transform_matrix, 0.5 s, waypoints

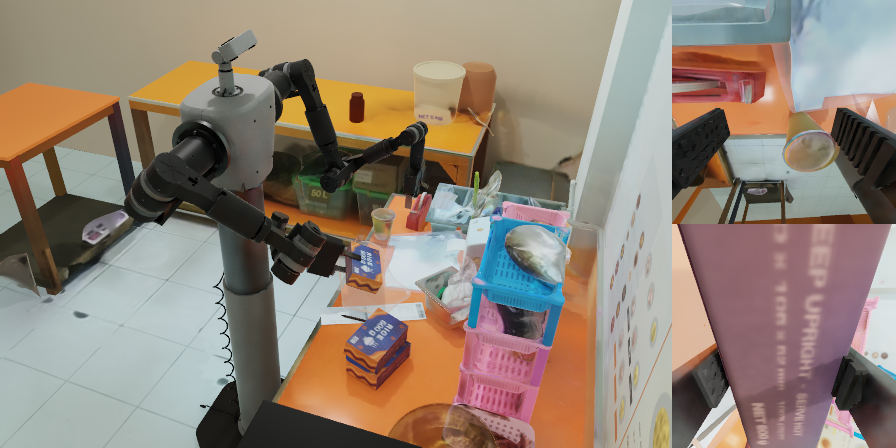R 381 40 109, 87 34 -36, 34 13 93, 54. L 479 419 157, -3 -3 -100, -1 -100 3, 80. Camera 861 -1478 1359, -28 78 -56, 94 34 0
right matrix: -0.359 0.340 0.869 0.381 0.933 0.126 0.337 0.040 0.005 0.932 -0.362 0.109; gripper: 0.054
left matrix: 1.000 -0.012 -0.028 0.479 -0.013 -0.999 -0.030 0.419 -0.028 0.031 -0.999 0.157; gripper: 0.080

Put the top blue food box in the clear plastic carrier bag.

right matrix: -0.362 0.345 0.866 0.379 0.932 0.129 0.338 0.042 0.005 0.930 -0.368 0.096; gripper: 0.053
left matrix: 1.000 -0.013 -0.028 0.479 -0.013 -0.999 -0.031 0.420 -0.028 0.032 -0.999 0.157
